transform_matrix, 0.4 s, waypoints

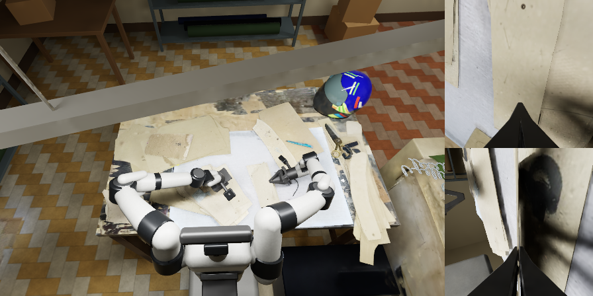R 381 -268 43, -11 88 -46, 6 -45 -89, 2. L 359 -35 81, 17 -31 -93, -47 81 -36, 0. Camera -160 -24 1204, 54 0 -84, -4 -100 -2
right matrix: 0.993 0.057 -0.105 0.381 0.120 -0.452 0.884 -0.268 0.003 -0.890 -0.456 0.043; gripper: 0.002
left matrix: -0.866 -0.470 0.174 0.359 -0.501 0.808 -0.311 -0.035 0.006 -0.356 -0.934 0.081; gripper: 0.000

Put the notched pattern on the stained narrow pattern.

right matrix: 0.993 0.067 -0.094 0.382 0.115 -0.530 0.840 -0.273 0.006 -0.845 -0.534 0.024; gripper: 0.015
left matrix: -0.866 -0.469 0.173 0.359 -0.500 0.808 -0.311 -0.035 0.006 -0.356 -0.934 0.081
